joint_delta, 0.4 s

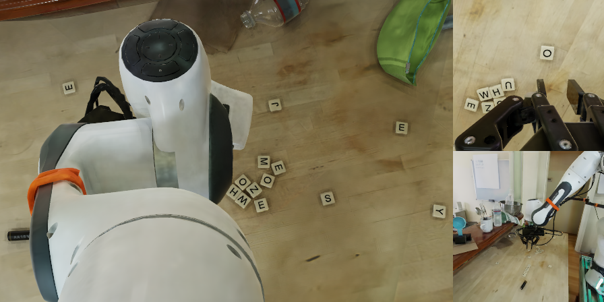R joints 18 1 -19 -145 0 148 62, 462 -8 73, 1 -1 -100, 89 45 1, 30. Camera 219 -35 893, 28 -4 -96, -13 -99 0

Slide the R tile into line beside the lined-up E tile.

R455574488560548499341501
